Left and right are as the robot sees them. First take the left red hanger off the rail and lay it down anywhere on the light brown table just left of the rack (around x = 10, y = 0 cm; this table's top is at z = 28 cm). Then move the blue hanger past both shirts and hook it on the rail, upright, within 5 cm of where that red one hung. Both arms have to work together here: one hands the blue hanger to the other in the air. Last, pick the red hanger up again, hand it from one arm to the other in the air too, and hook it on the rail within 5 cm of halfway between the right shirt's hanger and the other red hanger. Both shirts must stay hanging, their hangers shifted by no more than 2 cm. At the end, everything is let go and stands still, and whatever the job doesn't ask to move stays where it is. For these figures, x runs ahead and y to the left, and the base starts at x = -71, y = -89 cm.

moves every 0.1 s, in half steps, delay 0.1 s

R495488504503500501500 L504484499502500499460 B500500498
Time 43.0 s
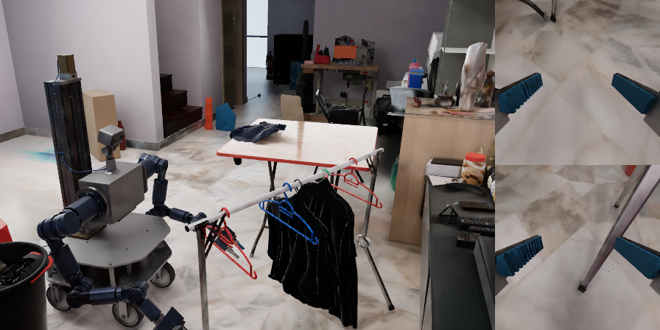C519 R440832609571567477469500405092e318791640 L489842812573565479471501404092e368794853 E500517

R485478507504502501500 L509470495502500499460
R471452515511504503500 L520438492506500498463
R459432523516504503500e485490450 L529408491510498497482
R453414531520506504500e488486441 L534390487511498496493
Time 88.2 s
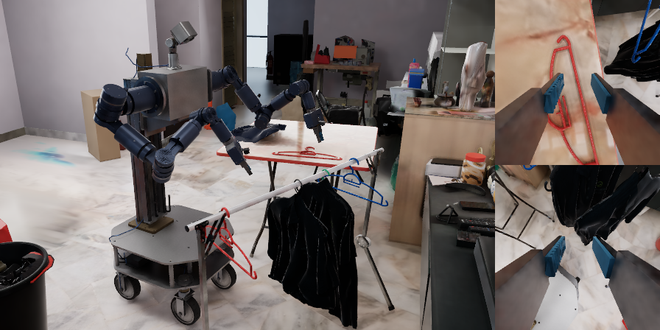C519 R504669698554583512520501402034e422635642 L600676829529595484455499411036e524641862 E517554

R530510553469466480500e513512548 L516558572509490514500
R526512560469466480500 L510558545506494509500
R527512557467466481500 L505554523503496505500
R527510557466466479500 L501540512
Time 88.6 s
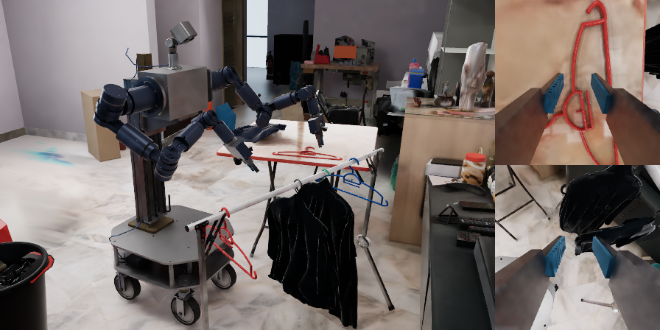C519 R510672709563577507542473413034e426635649 L602687840523597490460500408036e525639865 E517554

R527510557468468478500 L501524506
R527510553471470480500 L500510502
R524508550472472484500
R520506541478478486500
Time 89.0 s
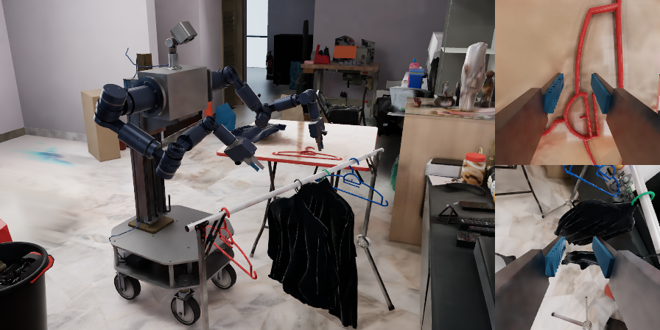C519 R515674721572569506554449433034e429632655 L603690841522597490460500408036e524640866 E517554

R516504533483482488500
R511504520488488492500
R505500513493492495500e511482502
R503500505e510484498
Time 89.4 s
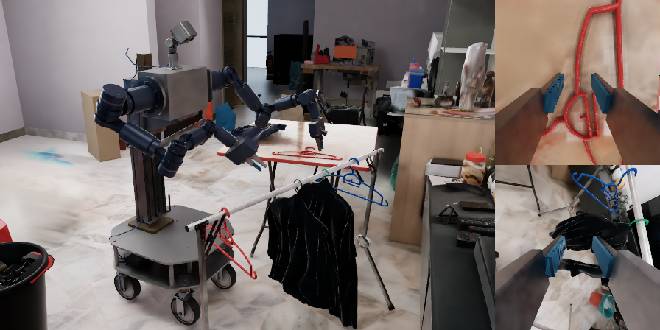C519 R518675726576565507556439444034e431631658 L603690841522597490460500408036e524640866 E517554

hold
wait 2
L500502500
L500504500
L500504500
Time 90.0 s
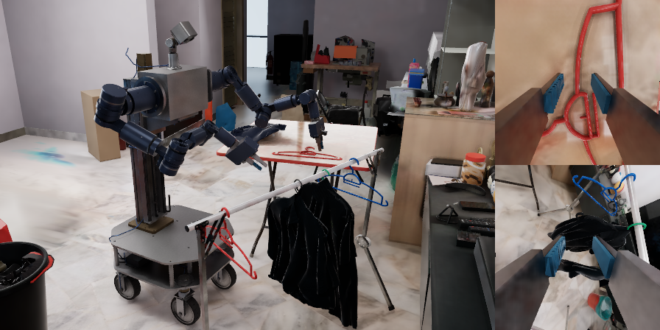C519 R518675726576564507557439445034e432629657 L603690841522597490460500408036e524640866 E517554

L500504500
L500504500
L500504500
L500506500
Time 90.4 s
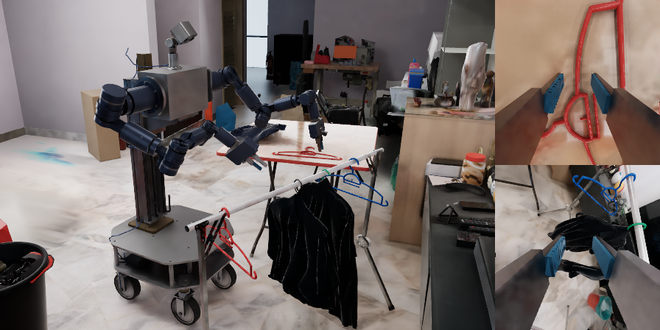C519 R518675726576564507557439445034e432629657 L603691841522597490460500408036e523640866 E517554

L500506500
hold
L500502502
L500504500
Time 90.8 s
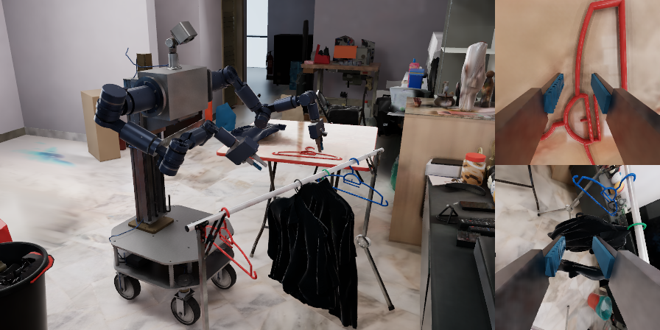C519 R518675726576564507557439445034e432629657 L603692841522597490460500408036e523641866 E517554

L500506500
L500506500
L498504500
L498504500
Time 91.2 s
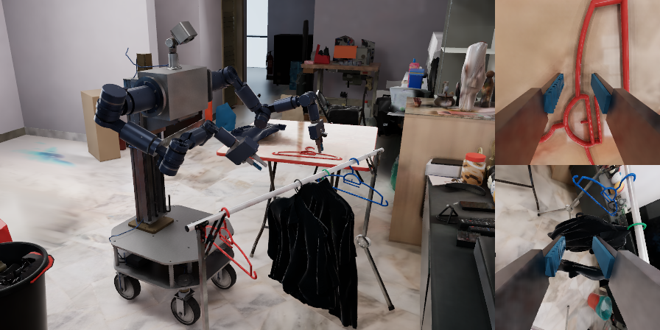C519 R518675726576564507557439445034e432629657 L603693841522597491460500408036e523641866 E517554

L500504500
L500504500
L500504500
L500504500
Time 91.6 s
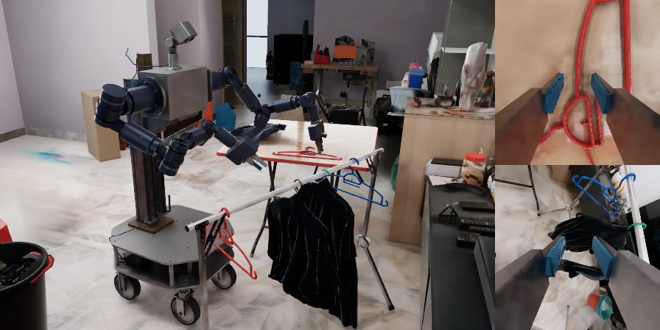C519 R518675726576564507557439445034e432629657 L603694841522597491460500408036e523641866 E517554

L500504500
L500504500
L500504500
L500504500
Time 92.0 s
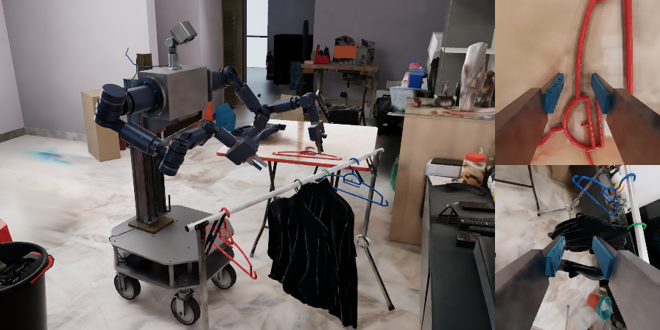C519 R518675726576564507557439445034e432629657 L603695841522597491460500408036e522642866 E517554

L500506500
L500506500
L500504500
L500504500
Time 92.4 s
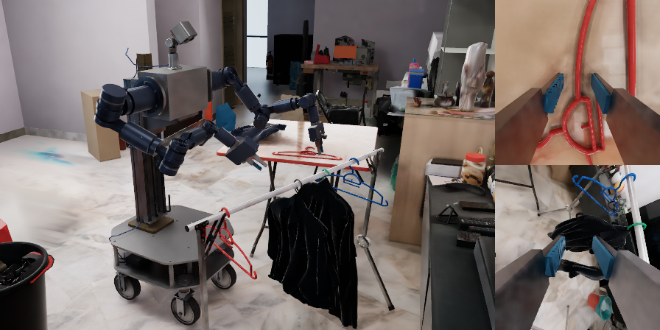C519 R518675726576564507557439445034e432629657 L603696841522597490460500408036e522642866 E517554

L500504500
L500504500
L500504500
L500504500
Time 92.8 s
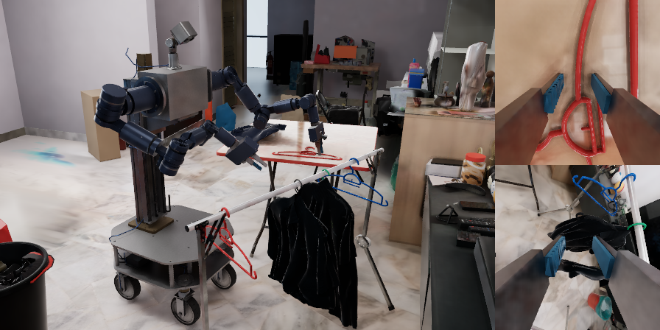C519 R518675726576564507557439445034e432629657 L603697841522597490460500408036e522642866 E517554

L500506500
L500500500
L500500500
L498500500
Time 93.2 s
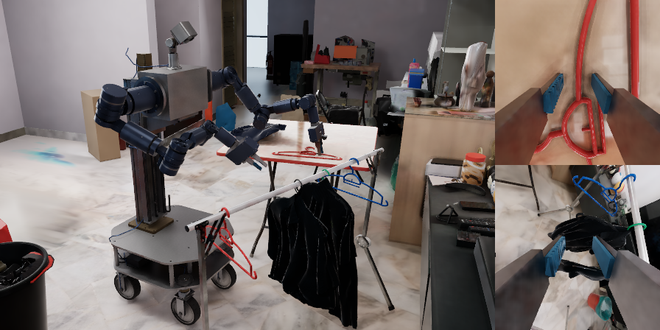C519 R518675726576564507557439445034e432629657 L603697841523597490460500408037e522642866 E517554

L498498500
L500496498
hold
hold
